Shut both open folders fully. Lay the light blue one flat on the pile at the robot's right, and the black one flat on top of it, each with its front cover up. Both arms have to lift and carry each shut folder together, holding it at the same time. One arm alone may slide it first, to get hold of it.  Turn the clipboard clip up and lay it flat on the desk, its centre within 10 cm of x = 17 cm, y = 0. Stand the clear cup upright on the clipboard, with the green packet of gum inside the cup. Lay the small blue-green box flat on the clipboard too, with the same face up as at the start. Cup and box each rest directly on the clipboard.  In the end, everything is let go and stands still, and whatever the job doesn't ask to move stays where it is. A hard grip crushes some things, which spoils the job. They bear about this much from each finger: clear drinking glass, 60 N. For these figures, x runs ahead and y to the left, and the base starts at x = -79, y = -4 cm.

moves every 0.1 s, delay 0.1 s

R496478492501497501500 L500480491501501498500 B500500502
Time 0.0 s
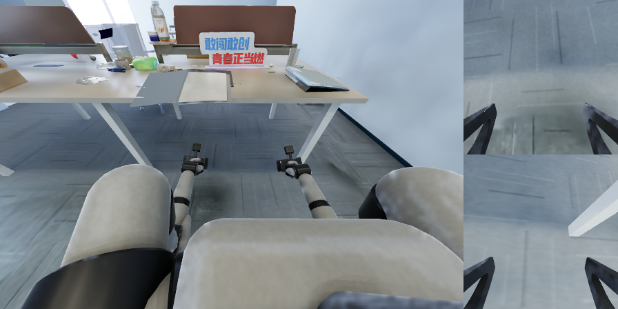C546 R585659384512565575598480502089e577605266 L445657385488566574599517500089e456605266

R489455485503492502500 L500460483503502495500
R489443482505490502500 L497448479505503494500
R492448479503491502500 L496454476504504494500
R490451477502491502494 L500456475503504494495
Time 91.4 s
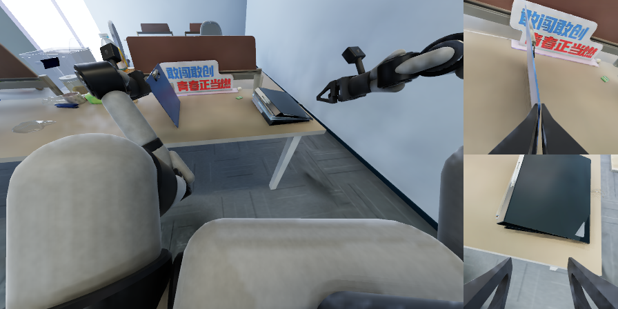C546 R584549373473561574594500535054e618513257 L420544386501528596594467508003e462580298

L518517505502498479498
L516519505502498479498
L516519505503499479498
L514522505503499479498
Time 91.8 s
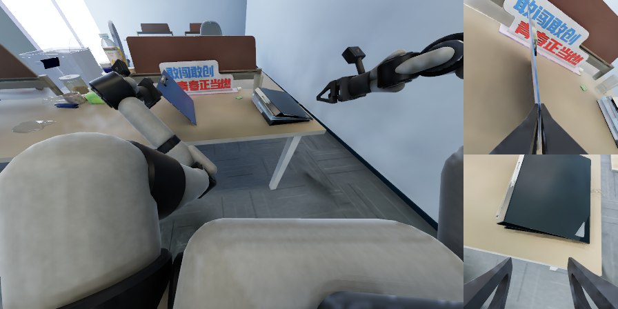C546 R584549373473561574594500535054e618513257 L426551388505525597581442510002e478577302

L512523505503499480498
L513523505503500480499
L512523505503501480499
L508521504502501480499
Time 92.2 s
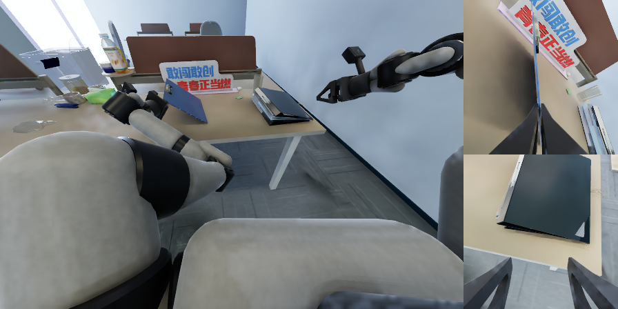C546 R584549373473561574594500535054e618513257 L429562388508520598561421511002e489571303

L507519504502501480499
L507518503502501480499
L508518504501501480499
L507519504501501480499
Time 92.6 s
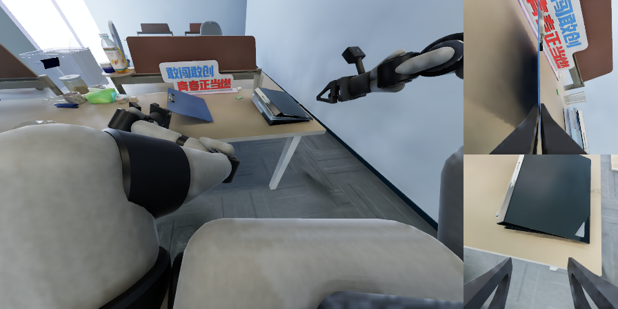C546 R584549373473561574594500535054e618513257 L430573388512518598537408512002e492565305

L506518504502500480499
L504515505497499485522
L501512506491499490522
L498506508489499493540
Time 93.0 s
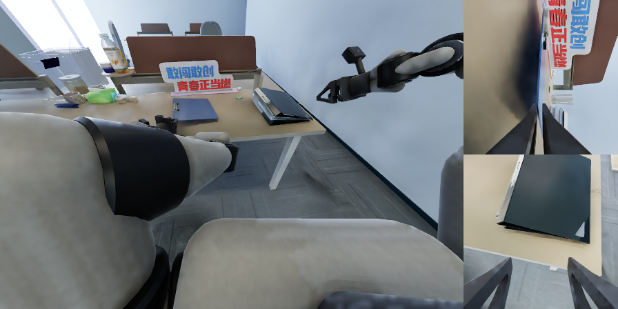C546 R584549373473561574594500535054e618513257 L433583389516518597511402517012e492557307

L496506507488498494526
L497503496493499497517
L498495488
L499495485
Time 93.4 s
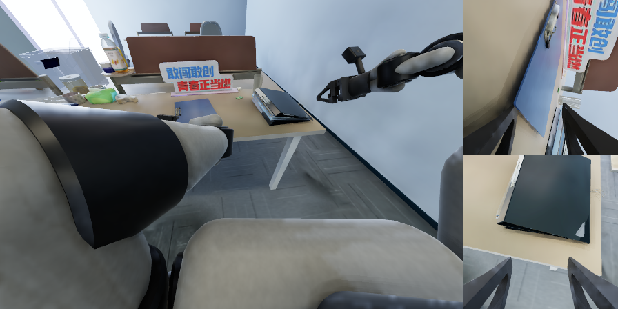C546 R584549373473561574594500534054e618513257 L432584389516530594504404529047e490548308

L500502490
L505503494
L503500493
L501500492
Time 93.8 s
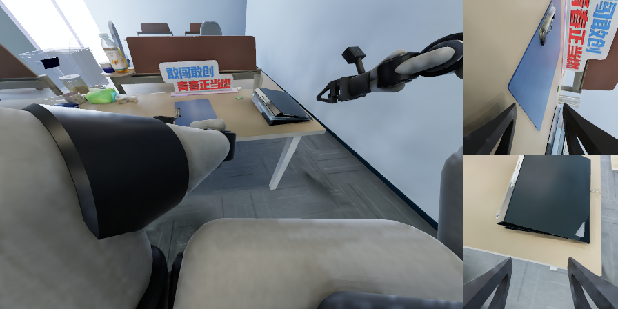C546 R584549374473561574594500535054e618513257 L432585385515530594504405530047e491550308

L503498493
L502494495
L503496494
L502498495
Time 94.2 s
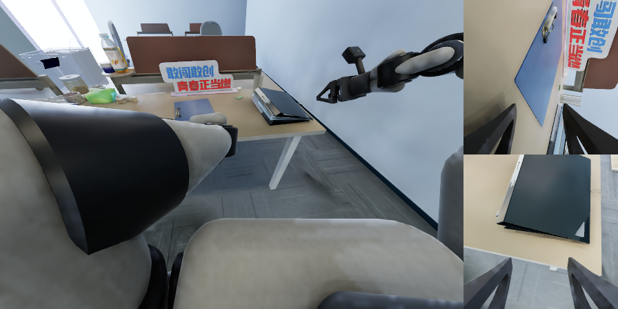C546 R584549374473561574594500535054e618513257 L432585382515531594505405530047e492546308

L502499499
L501499500
L500500500
hold
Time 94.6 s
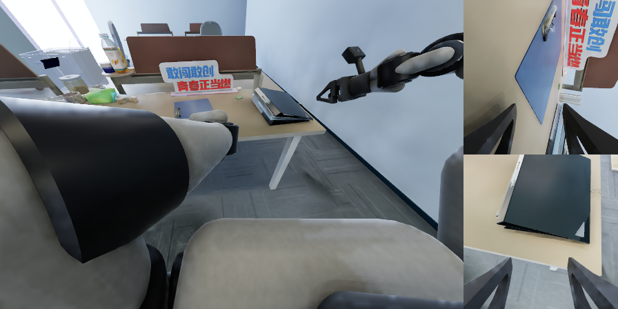C546 R584549374473561574594500535054e618513257 L432585381515530594505405530047e492545308

L504487502504502504510
L508475504506505508510
L513476507509508512510
L514486507510509513505
L514499505509509514507e513493496
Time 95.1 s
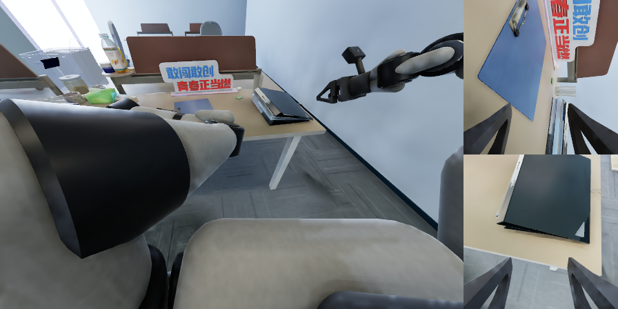C546 R584549374473561574594500535054e618513257 L437574384521521596522404516059e496545308

L514501504508508514505e513486496
L517489508510509514507
L519482512512511515505
L515490507510509515507
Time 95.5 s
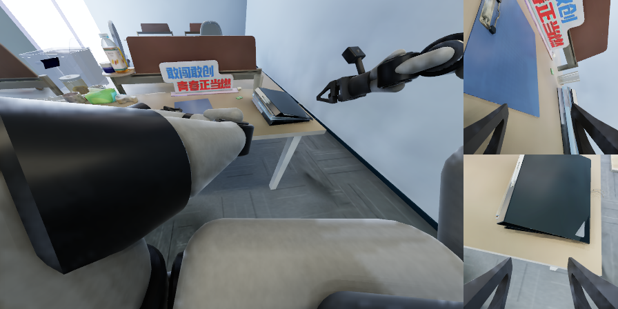C546 R584549374473561574594500535054e618513257 L441574386527515595540408503065e500543307

L512495505509508514505
L514494505509509514506e506490497
L515492507510510514500e504481497
L516487509511510514506
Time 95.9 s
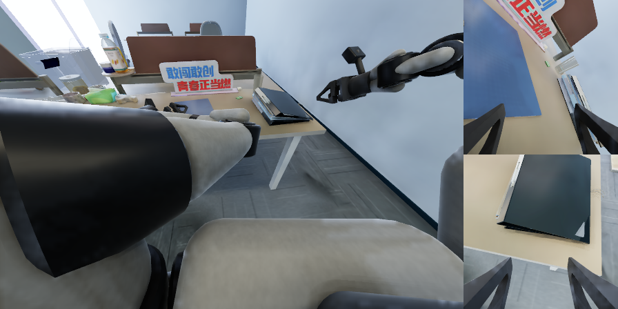C546 R584549374473561574594500535054e618513257 L446572388536510593557419487071e503542305

L515484510512510515505
L513489506510508513507
L514494505508508510505
L511494504506507509500
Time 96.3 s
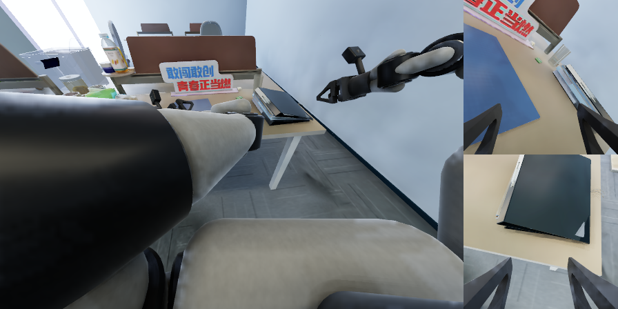C546 R584549374473561574594500535054e618513257 L451568391545505589569435469078e504537305

L506495503504504505500
L503494503504503504505
L501494503505503506505
L504493503505504507500
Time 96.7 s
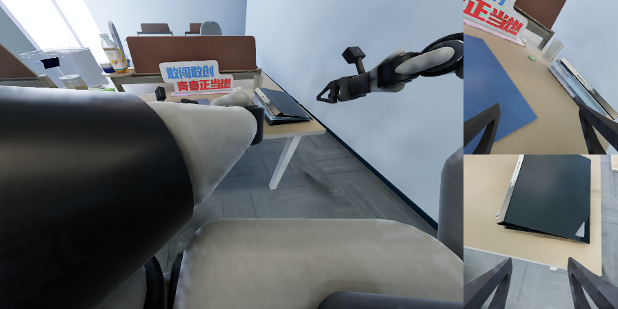C546 R584549374473561574594500535054e618513257 L455567392551504586572442460082e503533304

L505492504505504507500
L502492503504503506500
L500496501502502503500
hold
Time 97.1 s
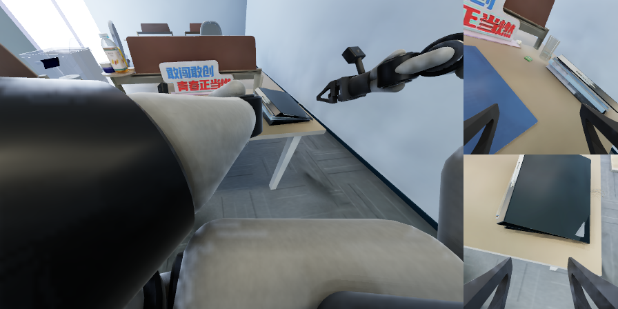C546 R584549374473561574594500535054e618513257 L457565393554504584574451454083e502529304

L498499500
L498499500
hold
hold
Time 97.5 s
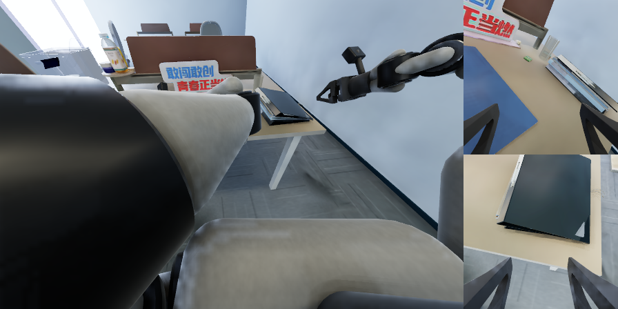C546 R584549374473561574594500535054e618513257 L457565393555504584574451454083e501528304

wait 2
L496499500500499500500e499501500
L484495501501496501500e496503502
L466489501503492503500e491505504
L446481501505487505500e486508507
L429476498506482506500e482511508
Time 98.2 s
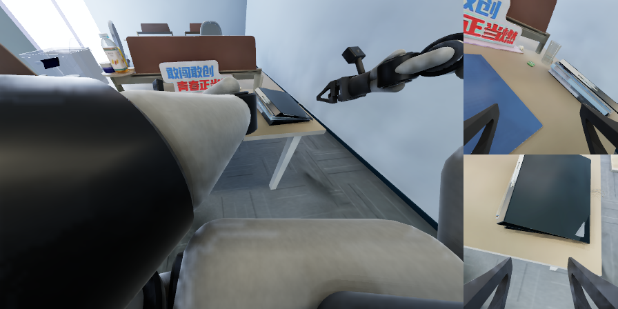C546 R584549374473561574594500535054e618513257 L450560394551502586577455455083e499529305

L419469494507479507500e478514509
L415461489508479508500e475517509
L413453484509479510500e471520509
L416445480511479512500e468522508
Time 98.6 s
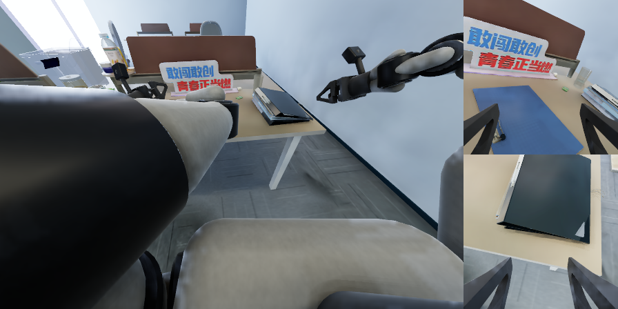C546 R584549374473561574594500535054e618513257 L416542392526494596592470474083e489535309

L425438476512480513500e467524506
L439432476512482514500e466526504
L456428478513486516500e465528501
L477429482512491517500e464530499
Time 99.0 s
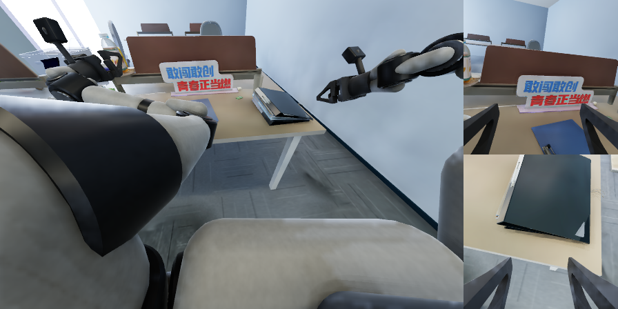C546 R584549374473561574594500535054e618513257 L394517385507480598599491490083e477543311

L498435489510495517500e465531495
L520443497508500517500e466532492
L541457507506506516500e467532489
L558475515502510515500e468532486
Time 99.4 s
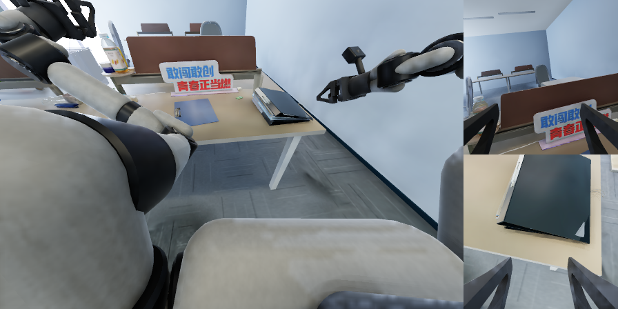C546 R584549374473561574594500535054e618513257 L401486382515467593598520491083e462555308

L572496522498514513500e470532483
L583516525495517511500e472531481
L588537525490518509500e473530479
L591556521486519507500e475528477
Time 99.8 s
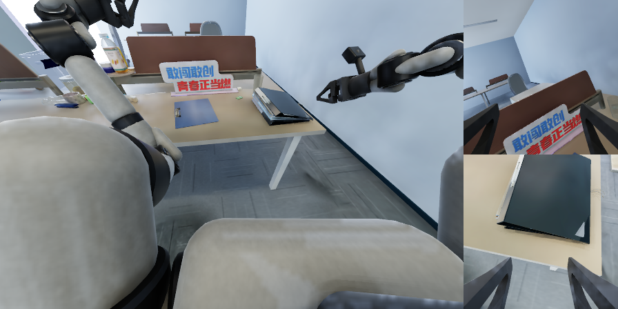C546 R584549373473561574594500535054e618513257 L431487391539474588589534470083e452565303

L590570514484520506500e477526476
L586580505481520504500e480523476
L579587497479518503500e482521476
L572586487479517502500e483518477
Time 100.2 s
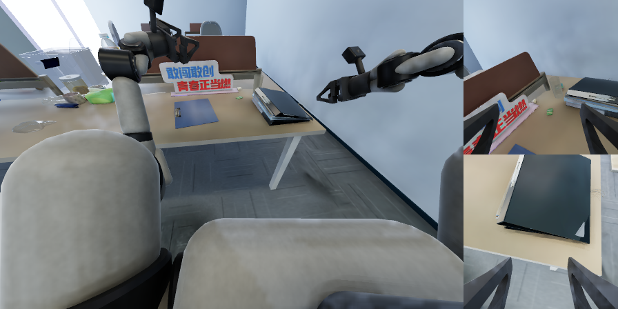C546 R584549373473561574594500535054e618513257 L468513395565497576573529438083e444574294

L563583480480515501500e485515478
L552575476481513501500e488513480
L543565474483511501500e490510483
L533551475486508500500e492508486
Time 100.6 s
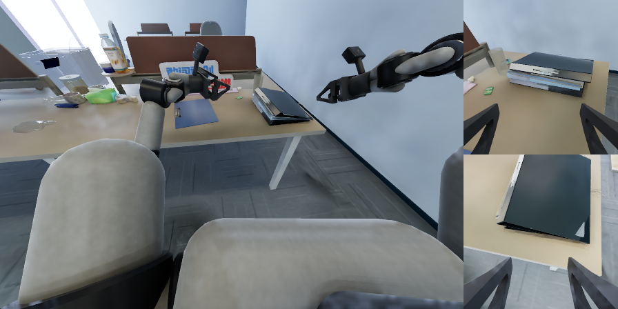C546 R584549373473561574594500535054e618513257 L495547386581519555555509417083e438580286

L523538480489505500500e494506489
L513524488493503500500e497504494
L506510494497501500500e499502497
L503502497
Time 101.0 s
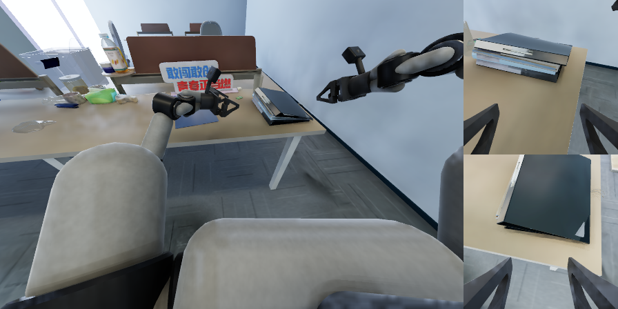C546 R584549373473561574594500535054e618513257 L501557381584524549550500414083e436581283

L503501498
L502502499
L502502499
L502501499
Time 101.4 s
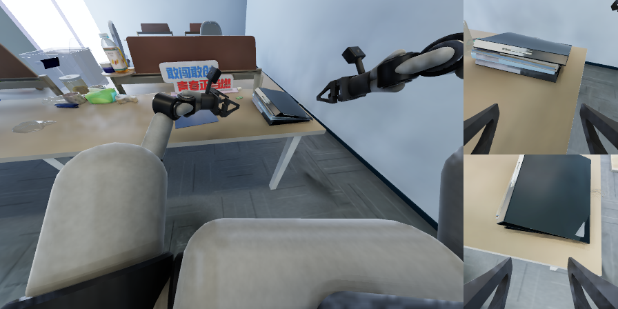C546 R584549373473561574594500535054e618513257 L501557381584524549550500414083e436581282

hold
hold
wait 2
Le489491498
Le478480497
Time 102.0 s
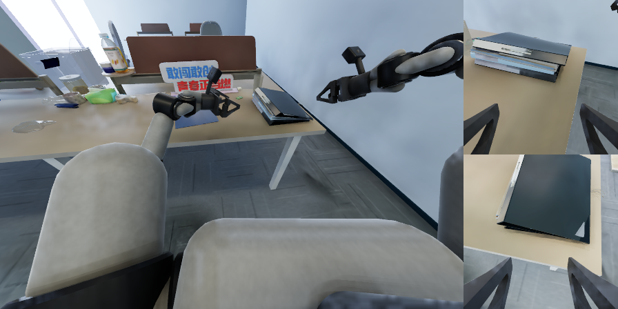C546 R584549373473561574594500535054e618513257 L503558380584524548550499413083e434580282

L497500501e474473497
L495500503e474470497
L498502501e475466496
L497502501e475462496
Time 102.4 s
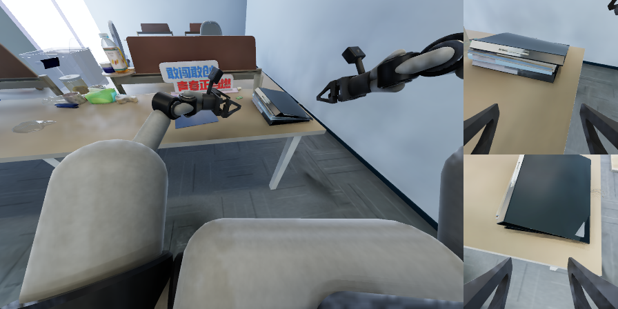C546 R584549373473561574594500535054e618513257 L503558380585524548549500413083e428573281

L494500502e476458496
L495500502e478455496
L494500503e481453496
L494500502e487464497
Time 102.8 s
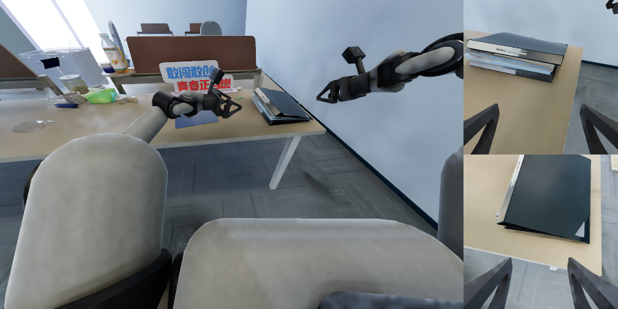C546 R584549373473561574594500535054e618513257 L504558380585524547548501412083e422561281

L493500502
L495502501
L497503501
L499502500
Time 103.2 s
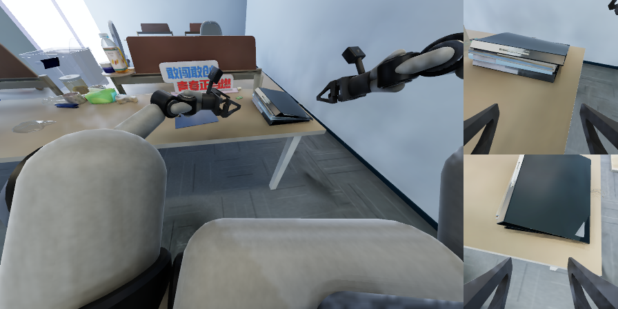C546 R584549373473561574594500535054e618513257 L502557380584524548550500413083e419555280

hold
hold
hold
hold
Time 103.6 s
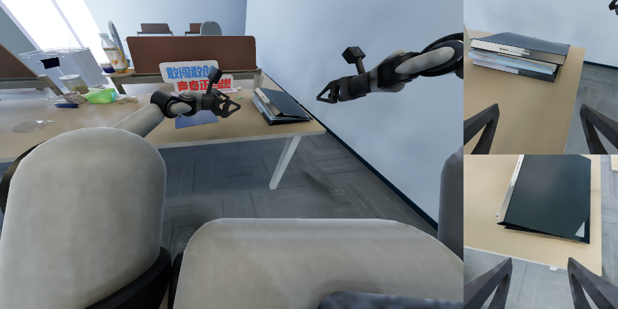C546 R584549373473561574594500535054e618513258 L502557380584524548550500413083e419553280

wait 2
B504498501
B509497502
B513495503
B517494503
B518494503
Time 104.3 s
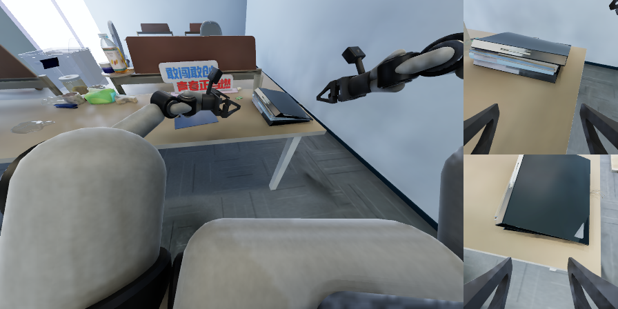C546 R584549374473561574594500535054e619513258 L502557381584524549550500413083e419553280

B519494503
B519494503
B519494503
B519494503
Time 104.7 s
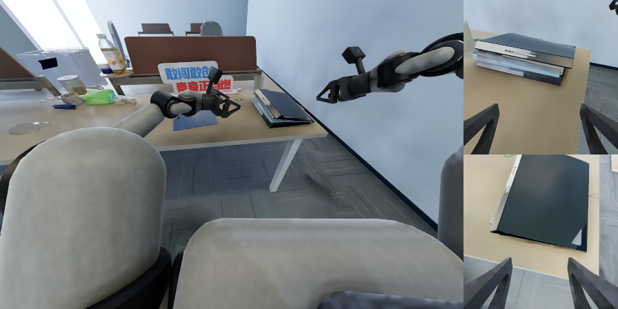C546 R581551373472561574594500535054e615516257 L499560379584524549550500414083e415556278

B518494503
B518493503
B518493503
B519493503
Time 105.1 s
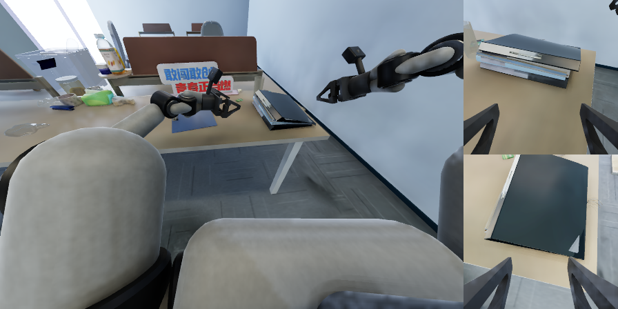C546 R582548374473561574594500534054e616512258 L500557381584524548550500413083e416553281

B519494503
B519494503
B519494503
B519494503
